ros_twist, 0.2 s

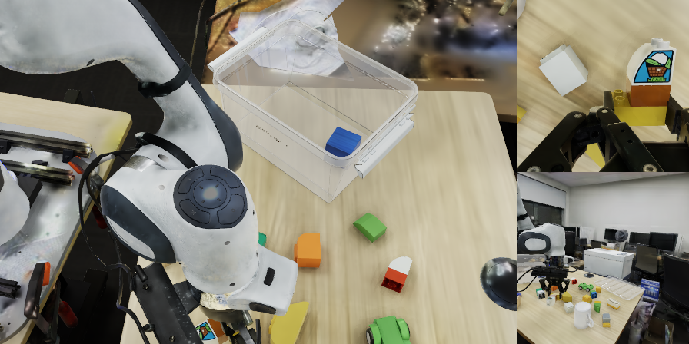R 455 -131 61, 1 1 -100, -66 75 0, 48. Camera 550 -412 817, -11 60 -79, 98 19 0

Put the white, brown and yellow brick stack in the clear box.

twist: {linear: {x: 0.030, y: 0.139, z: 0.252}, angular: {x: 0.00, y: 0.01, z: -0.53}}
gripper: {position: 0.008}
